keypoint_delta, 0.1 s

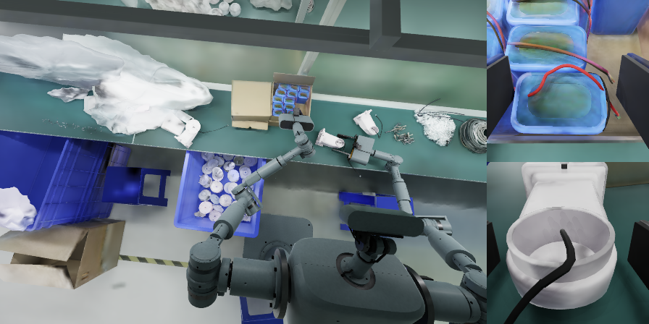R 541 1118 305, -90 24 37, 38 1 92, 88. L 259 1003 444, 8 71 70, 99 0 -11, 67. Camera 1560, 0 99 17, 100 0 0

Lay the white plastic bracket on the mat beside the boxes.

R500500500501500504498499496 L500502499495499500504500499
